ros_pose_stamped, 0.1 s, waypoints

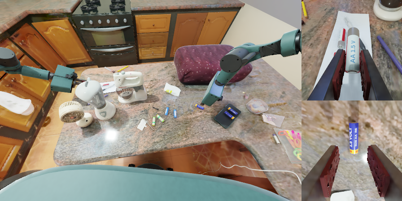R 533 -253 66, 1 1 -100, -88 47 0, 28. L 592 414 72, 28 -77 -57, -94 -34 0, 14. Base. Head 5 57. Camera 212 7 523, 55 4 -84, 9 -100 1
right_pose: {position: {x: 0.5328, y: -0.2530, z: 0.0660}, orientation: {x: -0.516, y: 0.856, z: 0.001, w: 0.006}}
right_gripper: {position: 0.0276}
left_pose: {position: {x: 0.5919, y: 0.4140, z: 0.0721}, orientation: {x: 0.724, y: -0.511, z: 0.379, w: 0.267}}
left_gripper: {position: 0.0137}
base: {forward: 0.0000, left: 0.0000, turn_left: 0.000}
head: {pan: 0.082, tilt: 0.998}

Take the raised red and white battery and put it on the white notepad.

right_pose: {position: {x: 0.5310, y: -0.2538, z: 0.0263}, orientation: {x: -0.517, y: 0.856, z: 0.001, w: 0.006}}
right_gripper: {position: 0.0278}
left_pose: {position: {x: 0.5909, y: 0.4169, z: 0.0233}, orientation: {x: 0.720, y: -0.516, z: 0.381, w: 0.264}}
left_gripper: {position: 0.0000}
base: {forward: 0.0000, left: 0.0000, turn_left: -0.001}
head: {pan: 0.078, tilt: 0.992}
